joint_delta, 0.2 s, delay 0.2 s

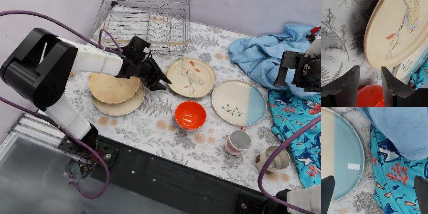R joints 4 93 75 -37 -2 -2, 394 -271 149, 57 7 -82, 13 -99 0, 91. L joints -15 89 39 -2 16 -71, 321 138 55, 51 -42 -75, 57 -48 66, 26. Camera -124 1 697, 46 16 -87, 34 -94 0

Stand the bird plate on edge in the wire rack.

L503500501500502495499
